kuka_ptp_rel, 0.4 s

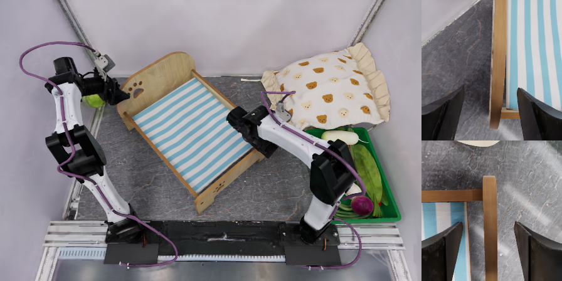R joints 40 101 82 -72 39 89, 293 -160 124, 39 -49 -78, -75 -66 3, 68. L joints 23 115 110 -55 57 54, 475 371 223, 59 -66 -46, -74 -67 1, 67. Camera -161 9 949, 50 3 -87, 1 -100 -3

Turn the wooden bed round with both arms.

R: PTP_REL {A1 0.08, A2 0.02, A3 0.10, A4 0.17, A5 0.05, A6 0.05}
R: GRIP(68.5)
L: PTP_REL {A1 0.06, A2 0.28, A3 0.45, A4 -0.50, A5 0.18, A6 0.33}
L: GRIP(68.4)
